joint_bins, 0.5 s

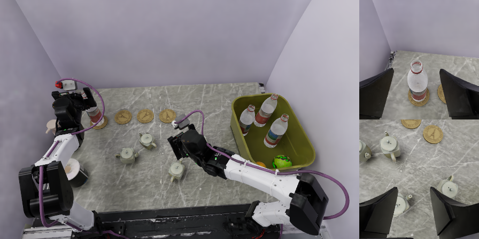R joints 50 77 55 -10 19 7, 288 -35 199, 77 41 -49, 51 -86 9, 59. L joints 9 93 61 29 0 1, 511 382 265, 99 14 -5, 14 -99 0, 84. Camera -124 -5 955, 57 -4 -82, -6 -100 0

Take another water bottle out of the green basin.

110 90 105 118 136 128 179 128 128 128 128 128 128 255
